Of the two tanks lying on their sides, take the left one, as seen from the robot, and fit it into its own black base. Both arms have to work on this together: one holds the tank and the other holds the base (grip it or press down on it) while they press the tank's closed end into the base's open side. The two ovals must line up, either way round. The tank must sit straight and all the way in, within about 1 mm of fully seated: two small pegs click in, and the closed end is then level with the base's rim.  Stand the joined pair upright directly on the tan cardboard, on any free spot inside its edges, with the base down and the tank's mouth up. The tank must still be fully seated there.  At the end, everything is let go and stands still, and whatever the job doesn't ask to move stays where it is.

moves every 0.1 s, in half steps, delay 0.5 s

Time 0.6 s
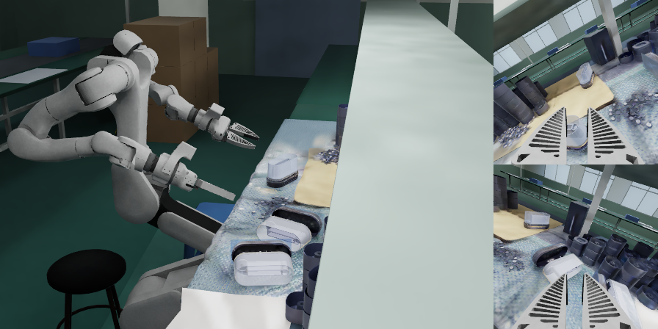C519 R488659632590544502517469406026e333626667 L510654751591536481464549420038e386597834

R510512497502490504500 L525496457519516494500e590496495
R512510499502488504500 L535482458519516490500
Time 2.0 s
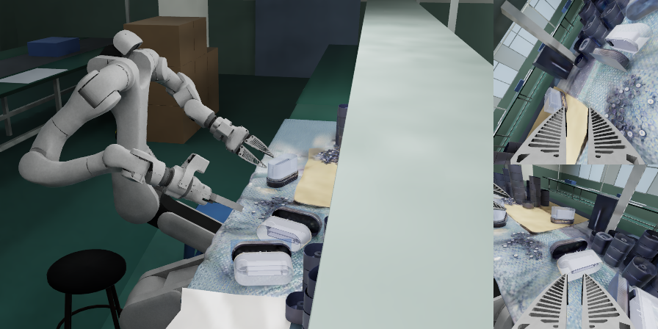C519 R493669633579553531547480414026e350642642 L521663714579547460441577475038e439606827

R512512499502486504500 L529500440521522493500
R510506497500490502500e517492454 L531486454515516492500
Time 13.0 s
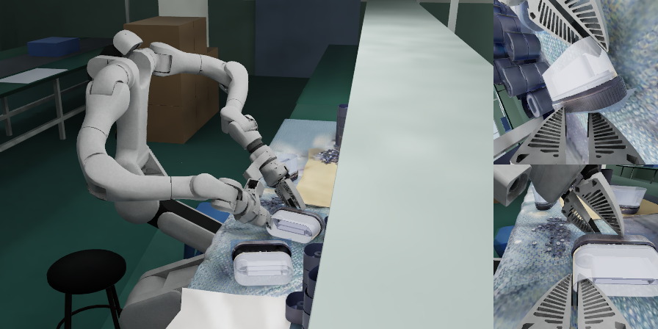C519 R517695655538563568588497452008e399635600 L543686663556570455468568566040e489586773

R498502504 L492506499
R498502504 L492506499
R498502504 L492506499
R498502504 L492506499
R498502504 L492506499
R498502504 L492506499
R498502504 L492506499
R496502504 L492498499
R496502502 L492490499
R496500498 L487466510
R493498495 L488444520
R489474489491492495492 L479412525
R484452484481484490492 L472396534
R484440480477480489492 L471384532
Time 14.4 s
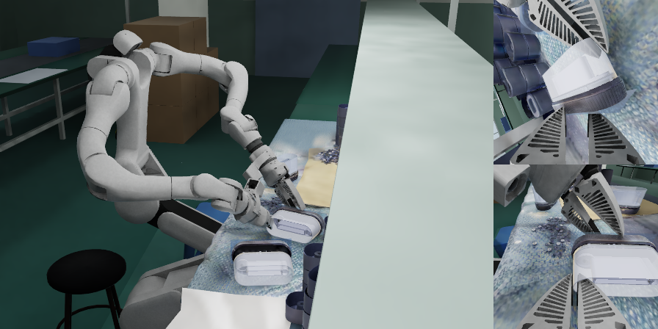C519 R517695655538563568588497453008e399635600 L542686663555570455468568566040e489585774

R482442480477480489492 L475380527
R490466483485488494492 L490422515
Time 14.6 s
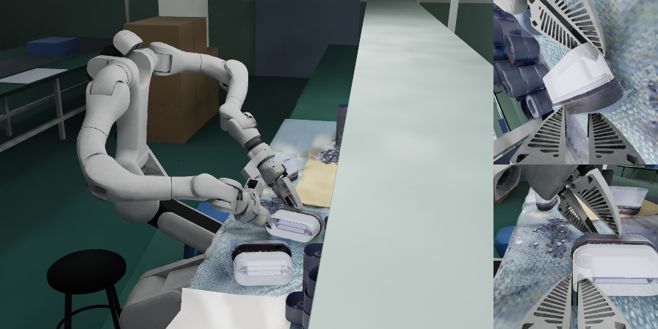C519 R517694655538563568588498453008e399635599 L539682664554571455468567567040e489582776

R497492490494496499500e500480486 L503466508
R501500494e501488492 L506492503
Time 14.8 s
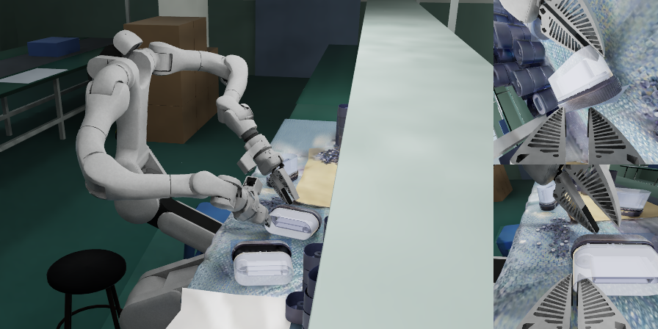C519 R515690655536565567591492459008e399632597 L535673667553571455468567567040e488577780

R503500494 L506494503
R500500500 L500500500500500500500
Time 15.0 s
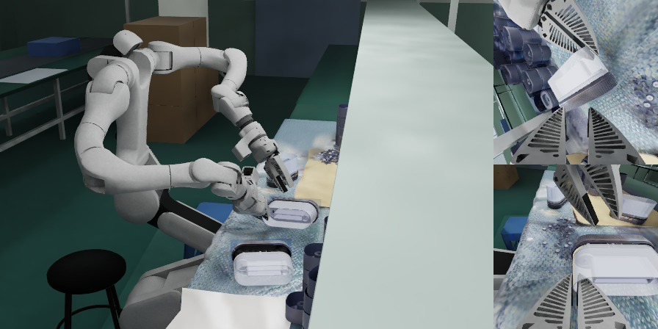C519 R513683654534568565593486466002e399628594 L531662670553571455468567567040e487571783

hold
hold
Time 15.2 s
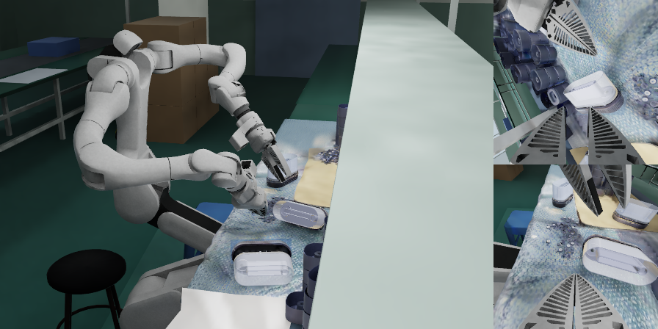C519 R512682653533570564594484469000e399626592 L531659670554571454468567567040e487568785

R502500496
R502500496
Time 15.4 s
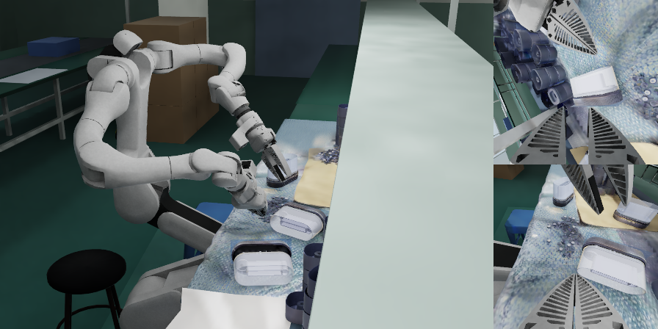C519 R513682653533570563594484469000e399625592 L531659670554571454468567567040e487568785

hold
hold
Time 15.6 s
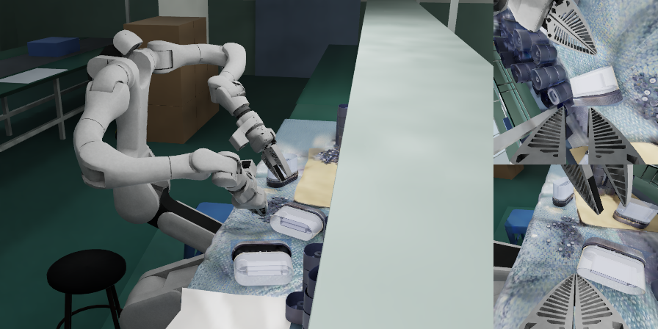C519 R512682654533570564594484469000e399625592 L531659671554571454468567567040e487568785

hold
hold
